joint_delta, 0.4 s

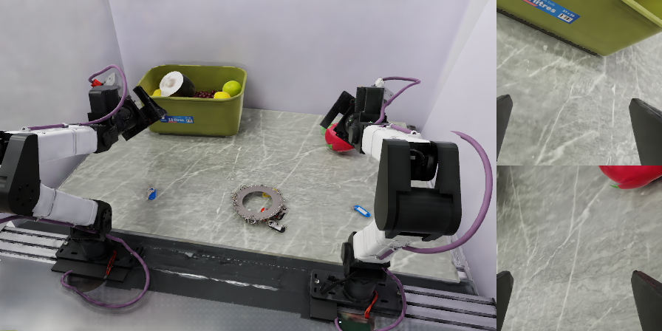R joints 4 65 41 2 -3 31, 367 -252 199, 92 11 -39, -10 -87 -48, 87. L joints 0 55 27 14 2 -36, 340 282 195, 97 -3 -23, 11 -81 58, 87. Camera -452 -143 705, 77 14 -62, 17 -98 0

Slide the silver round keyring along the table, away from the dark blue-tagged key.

done
